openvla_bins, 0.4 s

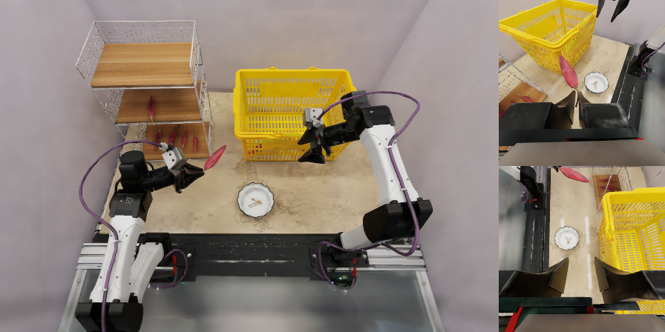R 160 -49 801, -86 20 47, 4 -89 45, 58. L -153 17 799, 85 -31 42, 49 76 -43, 7. Camera 957, 1 -48 -88

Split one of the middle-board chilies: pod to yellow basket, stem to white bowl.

121 172 139 124 121 110 175 160 152 138 124 155 179 17
